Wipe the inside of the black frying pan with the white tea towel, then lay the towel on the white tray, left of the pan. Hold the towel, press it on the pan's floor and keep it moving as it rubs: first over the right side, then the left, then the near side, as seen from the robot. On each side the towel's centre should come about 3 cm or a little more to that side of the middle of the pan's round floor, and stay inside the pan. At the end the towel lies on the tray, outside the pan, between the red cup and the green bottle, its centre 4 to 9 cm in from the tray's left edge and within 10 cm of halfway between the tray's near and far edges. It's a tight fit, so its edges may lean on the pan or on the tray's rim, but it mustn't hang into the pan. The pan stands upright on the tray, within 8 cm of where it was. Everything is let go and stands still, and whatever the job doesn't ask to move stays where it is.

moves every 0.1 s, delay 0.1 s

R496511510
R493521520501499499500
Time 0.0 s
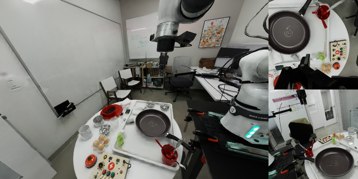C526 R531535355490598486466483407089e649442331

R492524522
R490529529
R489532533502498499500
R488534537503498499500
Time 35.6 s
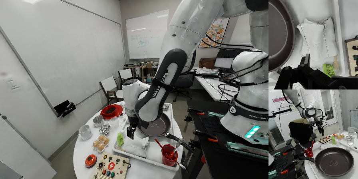C526 R492619341500600500451500413088e571470328

hold
hold
hold
hold
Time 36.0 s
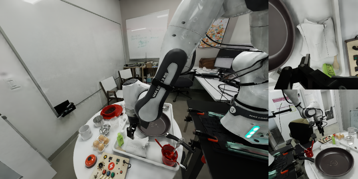C526 R492619341500600500451500413088e571470328

done
